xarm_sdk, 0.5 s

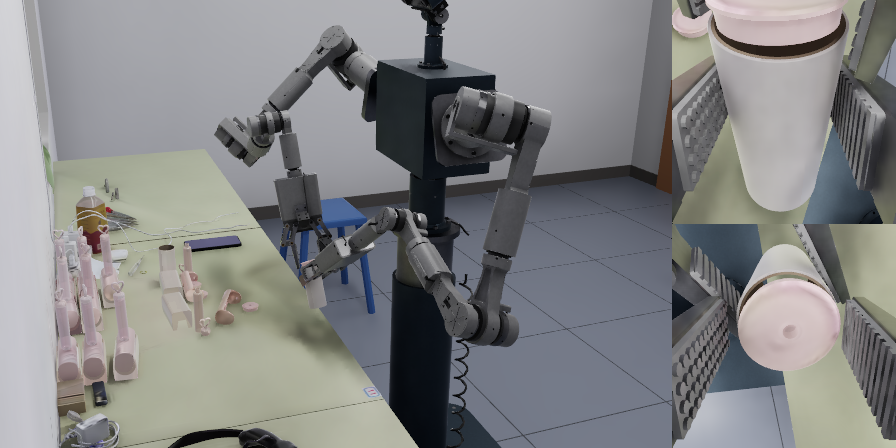R 287 -10 143, -9 24 -97, 98 -17 -14, 48. L 284 4 108, 26 -71 -65, -94 -34 0, 41. Base. Camera 770 1598 846, -30 -89 -34, -95 32 0
right.set_servo_cartesian([287.4, -10.3, 143.4, -172.0, -12.3, 78.5])
right.set_gripper_position(510)
left.set_servo_cartesian([284.0, 3.9, 107.9, 179.8, -49.4, -69.7])
left.set_gripper_position(430)
base.move(0.0, 0.0, 0.0)

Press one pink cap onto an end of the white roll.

right.set_servo_cartesian([288.3, -13.6, 162.5, -172.1, -12.3, 78.9])
right.set_gripper_position(515)
left.set_servo_cartesian([285.9, 3.4, 108.9, 180.1, -49.6, -70.0])
left.set_gripper_position(317)
